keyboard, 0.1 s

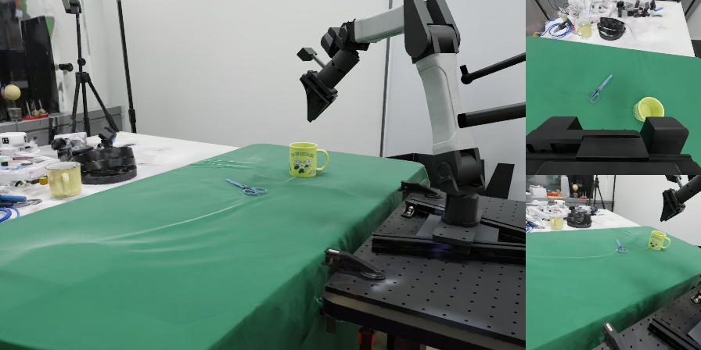R 138 181 1261, -64 74 23, 34 1 94, 38. Camera 383, 0 26 96, 100 0 0

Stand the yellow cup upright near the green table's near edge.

> d3 f10 w20 q1
